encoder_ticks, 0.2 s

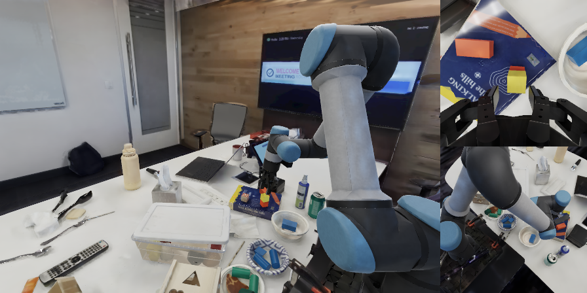R joints -224 -57 115 -150 -84 72, 505 -271 139, 10 5 -99, -89 45 -6, 42. Camera 91 546 662, 62 -71 -34, -75 -66 3
-505,1403,3352,345,1091,2870,42

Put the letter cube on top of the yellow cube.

-437,1431,3264,410,1052,2688,42
